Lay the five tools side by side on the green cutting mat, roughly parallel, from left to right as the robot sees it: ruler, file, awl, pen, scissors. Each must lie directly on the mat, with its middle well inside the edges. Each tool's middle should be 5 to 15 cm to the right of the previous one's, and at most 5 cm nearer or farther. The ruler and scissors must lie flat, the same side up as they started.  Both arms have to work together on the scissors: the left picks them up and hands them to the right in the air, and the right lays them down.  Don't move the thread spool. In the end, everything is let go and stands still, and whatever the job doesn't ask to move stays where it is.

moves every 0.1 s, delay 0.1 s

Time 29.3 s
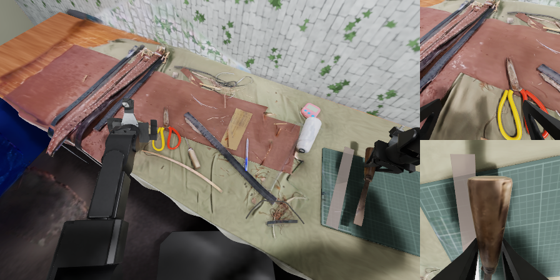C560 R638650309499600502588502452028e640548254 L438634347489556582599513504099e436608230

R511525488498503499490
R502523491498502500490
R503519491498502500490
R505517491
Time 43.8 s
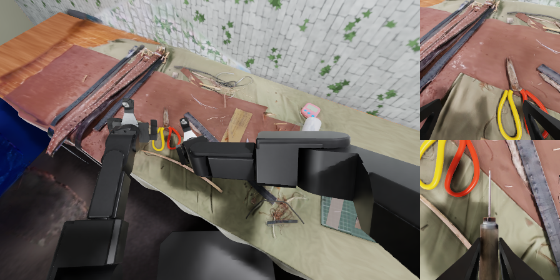C560 R485653326484591539593500537023e557579294 L438634347489556582599513504099e436608230

R501496503
R501496503
R501498501
R501499502
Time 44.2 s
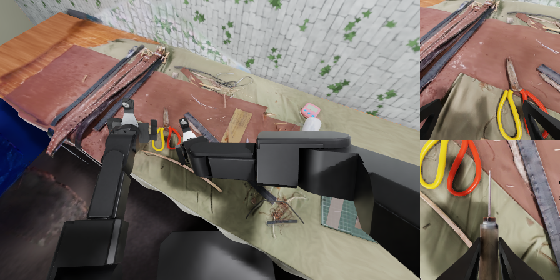C560 R484652326483591539593501537023e557579294 L438634347489556582599513504099e436608230

R501499502
R501499502
R501499502
R500499502
R499499502
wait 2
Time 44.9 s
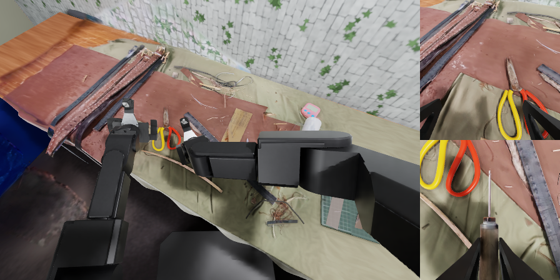C560 R485652326483590539593501537023e559579294 L438634347489556582599513504099e436608230

hold
R512492496
R524485493500502500490
R533484491500503500490
R534488490500504500490
R516493491
